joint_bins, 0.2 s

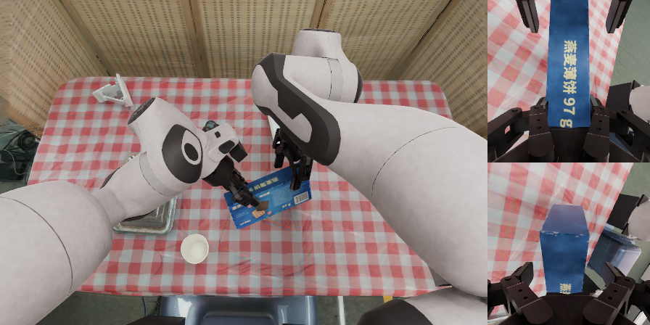R joints 3 20 8 -105 8 91 33, 462 -119 194, -57 7 -82, -78 -37 51, 84. L joints -9 5 -10 -135 -52 125 30, 416 -34 176, -24 -62 -75, -78 -35 53, 42. Camera 235 -27 863, 36 2 -93, 5 -100 0

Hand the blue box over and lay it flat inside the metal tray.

129 131 125 140 124 120 132 254 128 128 128 128 128 128 128 7
